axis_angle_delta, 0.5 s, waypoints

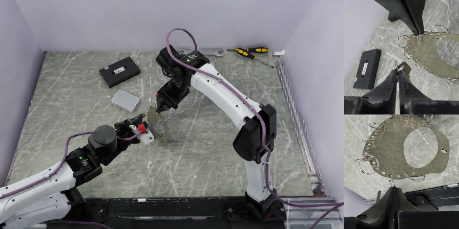R 299 21 193, 14 25 -96, -63 -73 -28, 2. L 252 88 213, 78 -60 -17, -55 -53 -64, 3. Camera -177 10 952, 51 -3 -86, -1 -100 3

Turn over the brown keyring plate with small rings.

right position: 3.1 -5.8 -0.8; rotation: -0.82 -0.52 -0.25 5.0; gripper: 0.0
left position: 0.0 0.0 0.0; gripper: 0.0
